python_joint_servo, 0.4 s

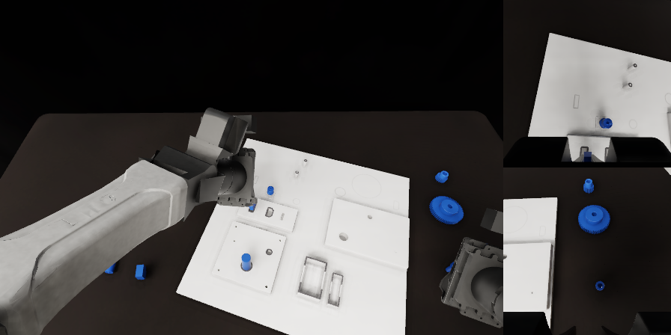R joints -20 78 41 -13 0 1, 302 -360 55, 60 -22 -77, -36 -93 -1, 28. L joints -28 128 102 -25 4 -20, 474 -29 50, 52 -35 -77, -23 -93 27, 7. Camera 175 -36 559, 59 0 -80, 0 -100 -1
right.servo_j([-0.347, 1.369, 0.722, -0.226, 0.007, 0.019])
right.gripper.move(0.028)
left.servo_j([-0.488, 2.234, 1.777, -0.432, 0.069, -0.350])
left.gripper.move(0.007)

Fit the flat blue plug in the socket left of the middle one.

right.servo_j([-0.392, 1.391, 0.748, -0.151, 0.003, -0.005])
left.gripper.move(0.000)
